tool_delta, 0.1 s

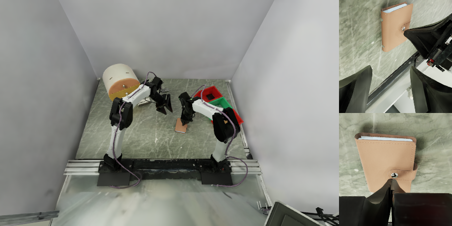R 127 909 475, -8 99 14, 97 11 -21, 0. L 19 845 531, 67 73 -13, 73 -68 -7, 49. Camera 956, 3 85 52, 100 -3 0

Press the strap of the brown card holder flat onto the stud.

R500501507499499500500 L499499501500500500501
